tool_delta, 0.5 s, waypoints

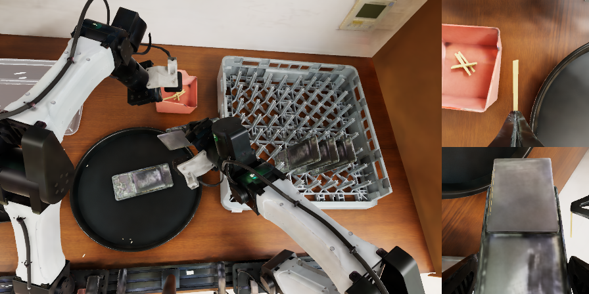R 33 602 286, -43 62 65, -56 -75 35, 73. L -77 608 393, 41 90 12, 12 7 -99, 1. Camera 760, 14 91 39, 99 -15 0

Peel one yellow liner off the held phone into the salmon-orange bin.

R500499500500500500481 L500445557498532460499
